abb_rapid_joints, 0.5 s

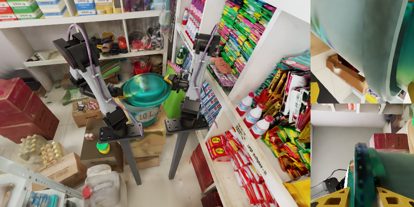R joints -25 121 16 78 -81 61, 286 -112 61, 55 83 -8, -1 -8 -100, 23. L joints 36 109 47 -61 38 46, 191 173 21, 2 -75 -66, 3 -66 75, 93. Camera -373 54 638, 64 -10 -76, -15 -99 0
T_ROB_R: MoveAbsJ [-25.0,120.8,15.8,78.1,-80.7,61.4], vmax, fine, tool0;
T_ROB_R: g_MoveTo 23.0;
T_ROB_L: MoveAbsJ [35.9,109.2,47.0,-60.6,37.9,45.5], vmax, fine, tool0;
T_ROB_L: g_MoveTo 93.0;

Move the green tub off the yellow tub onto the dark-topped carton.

T_ROB_R: MoveAbsJ [-24.6,95.9,15.8,53.6,-78.7,64.4], vmax, fine, tool0;
T_ROB_R: g_MoveTo 0.0;
T_ROB_L: MoveAbsJ [49.1,108.3,46.1,-56.3,35.5,42.6], vmax, fine, tool0;
